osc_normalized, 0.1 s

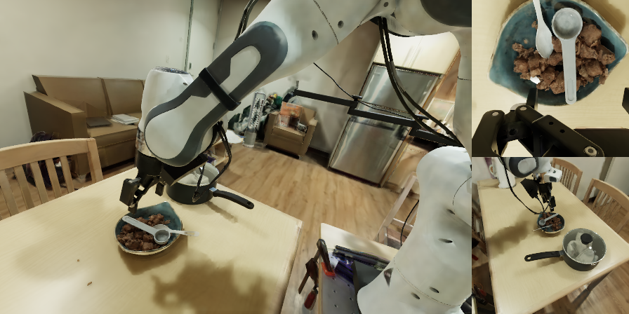R 629 51 136, 14 -1 -99, 4 100 -1, 88. Camera 314 417 511, 25 -88 -40, -92 -35 20

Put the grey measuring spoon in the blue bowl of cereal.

[0.000, 0.000, 0.000, 0.000, 0.000, 0.000, -1.00]
